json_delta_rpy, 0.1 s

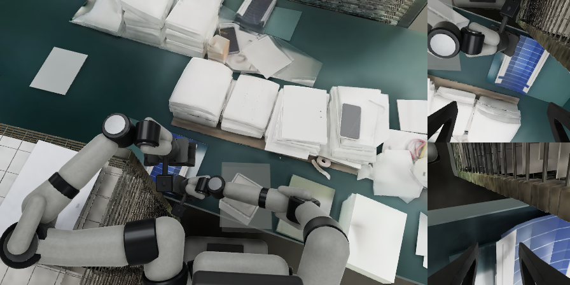R 305 212 26, 6 46 -89, 25 85 46, 39. L 304 184 389, 1 -4 -100, -3 100 -4, 89. Camera 25 52 1212, 38 2 -92, 5 -100 0

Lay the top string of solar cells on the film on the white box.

{"right": {"position": {"x": 0.1, "y": 0.8, "z": -0.6}}}
